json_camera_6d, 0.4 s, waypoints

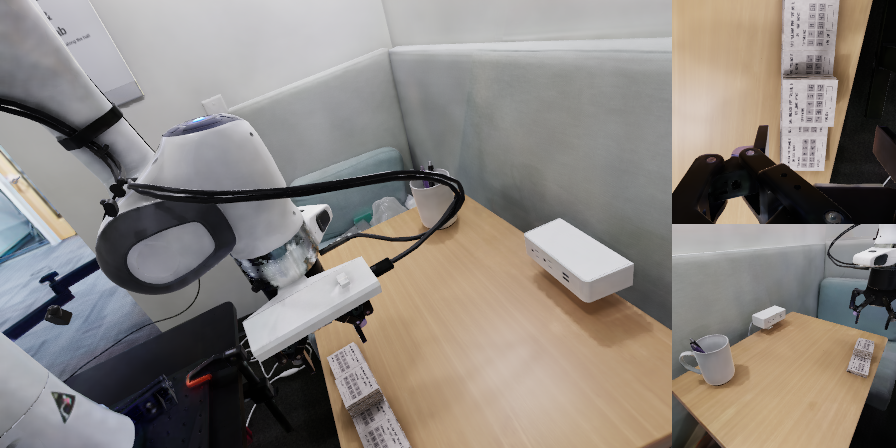R 1 179 484, 36 79 50, -87 47 -12, 77. Camera 503, -37 -79 -49
{"arm": {"position": [0.001, 0.179, 0.484], "rotation": [0.329, 0.397, -0.857, -0.873, 0.474, -0.115], "gripper": 0.077}}

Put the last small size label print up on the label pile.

{"done": true}
